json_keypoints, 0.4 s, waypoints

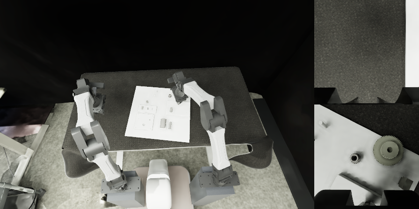R 466 -98 37, 36 12 -93, 31 -95 0, 9. L 359 365 138, 37 -5 -93, -14 -99 0, 33. Camera -164 48 996, 55 -1 -84, -5 -100 -3
{"right": {"points": [423.0, -112.4, 148.3, 461.2, -84.0, 37.2, 470.3, -112.1, 37.1]}, "left": {"points": [315.4, 371.3, 249.4, 355.6, 338.4, 138.0, 363.2, 391.3, 137.9]}}

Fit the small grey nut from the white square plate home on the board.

{"right": {"points": [412.7, -99.8, 234.9, 454.6, -72.0, 125.5, 462.0, -90.6, 125.5]}, "left": {"points": [315.3, 371.2, 249.3, 355.6, 338.3, 137.9, 363.2, 391.1, 137.8]}}
